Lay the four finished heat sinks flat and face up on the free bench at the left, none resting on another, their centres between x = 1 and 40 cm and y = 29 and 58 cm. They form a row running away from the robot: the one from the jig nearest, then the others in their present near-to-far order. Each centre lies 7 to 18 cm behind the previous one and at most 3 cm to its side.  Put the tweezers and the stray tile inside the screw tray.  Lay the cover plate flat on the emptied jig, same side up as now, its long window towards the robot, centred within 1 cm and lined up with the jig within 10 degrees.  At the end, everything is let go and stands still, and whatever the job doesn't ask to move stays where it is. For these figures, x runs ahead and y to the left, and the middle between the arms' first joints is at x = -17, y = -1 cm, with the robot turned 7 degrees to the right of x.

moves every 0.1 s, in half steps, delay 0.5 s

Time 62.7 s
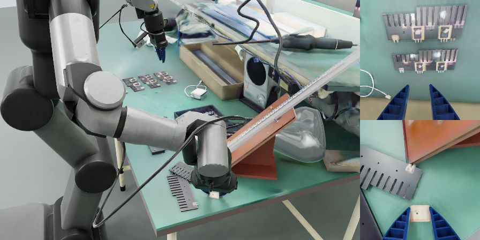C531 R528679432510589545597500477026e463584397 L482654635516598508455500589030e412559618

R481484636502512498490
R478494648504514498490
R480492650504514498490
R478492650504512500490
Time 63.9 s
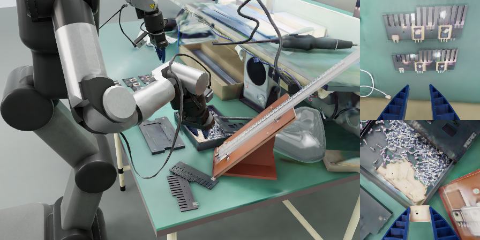C531 R521665494524589538585500447026e464599417 L482654635516598508455500589030e412559618

R496552524
R502540498
R498520500
R498506502500500500514e516492495
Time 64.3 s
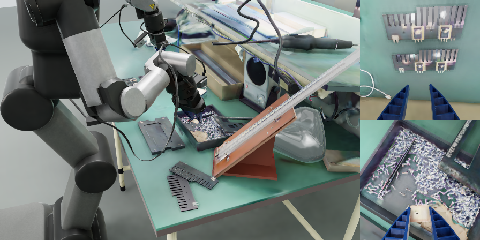C531 R517669521529588537578501437026e465606436 L482654635516598508455500589030e412559618

R498502502500500500512e515492493
R504498502500498500510
hold
R502496500
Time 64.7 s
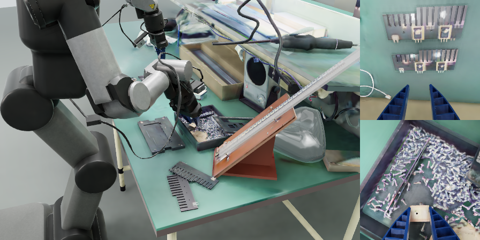C531 R517676524529588537578500438026e467605441 L482654635516598508455500589030e412559618

R502496502
hold
hold
hold
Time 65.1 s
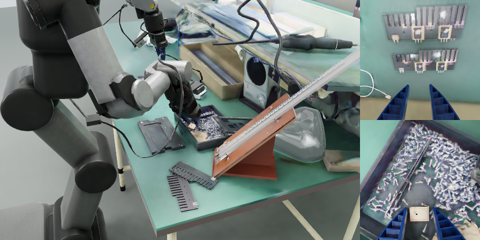C531 R516677524528589537579500438036e469605441 L482654635516598508455500589030e412559618

hold
R500484500
R500468500
R520432502502506496500
R537406505504514496500
R585430513509534489500e538482519
R622468516513552485500e535482537
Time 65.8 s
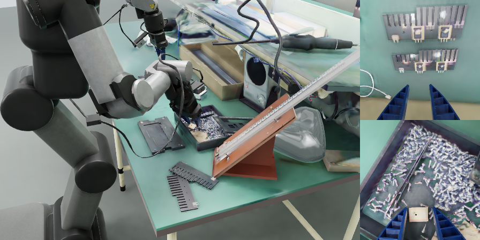C531 R516676524528589537578501438036e470604441 L482654635516598508455500589030e412559618

R625494510509556483500
R614496515509556483500
R577500512505538488500
R547502508502522494500e530478530
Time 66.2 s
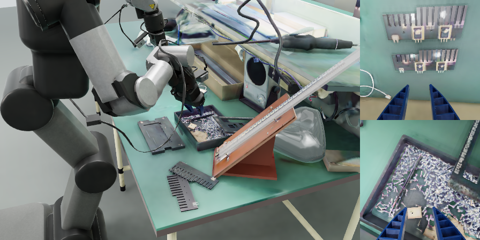C531 R522663525534587536572501431036e472603442 L482654635516598508455500589030e412559618

R522502502500510498500e527482508
R510498499
hold
hold
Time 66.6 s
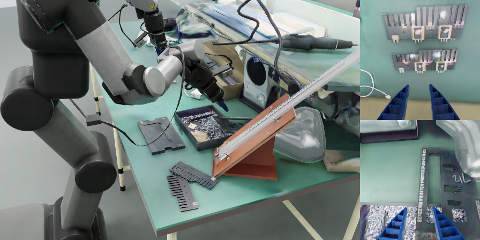C531 R546660527556579524540500408036e477601452 L482654635516598508455500589030e412559618

R510512501498500502500
R518524505496500506500
R535544511497500510500
R549558516495502510500e539448565
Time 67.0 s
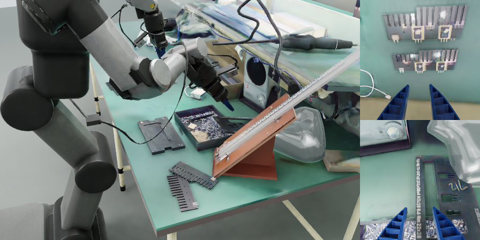C531 R551660528559578521533500406036e481597457 L482654635516598508455500589030e412559618

R541548509496502506500e535450555
R532526501
R514520501
R506514504
R502506504498500500463
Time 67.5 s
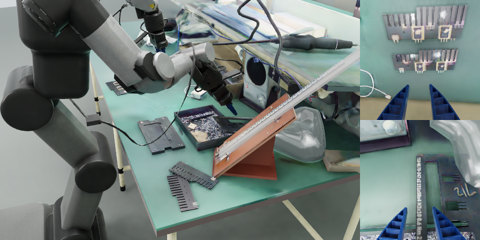C531 R556670530553583519533501406036e483594463 L482654635516598508455500589030e412559618

R500500502498500500463
R498500502500500500477
R498500500500500500483
R500500500500500500483
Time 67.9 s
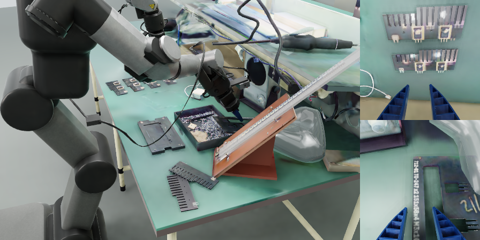C531 R561674531553583519533500406036e487588470 L482654635516598508455500589030e412559618

R500500500500500500483
hold
hold
hold
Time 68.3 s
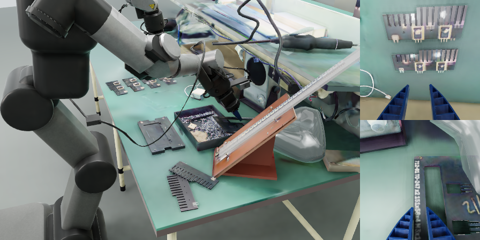C531 R561674531553583518533499406017e487588470 L482654635516598508455500589030e412559618

hold
R498492500
R496482498
R476478498
R454478496
R429478494e493528436
R419474489e487528435
R414478485505468494490
R414482485513442491490
R407488465513432489490
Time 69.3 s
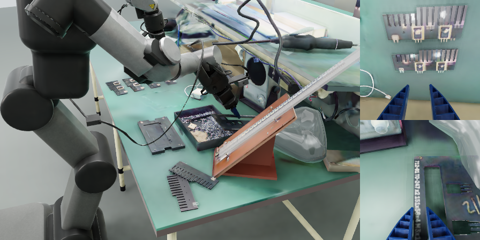C531 R556670530553583517533499405017e486591464 L482654635516598508455500589030e412559618

R401488462513428487490e472488350
R399490462513428489490e477468365
R403492462513430489490
R398494458509430491490
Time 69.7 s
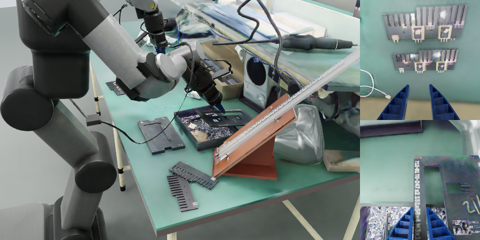C531 R540665528551580532552501414017e483595445 L482654635516598508455500589030e412559618

R390500453504432496490
R388504455500430498490
R390508461500432500490
R441508469498456498490
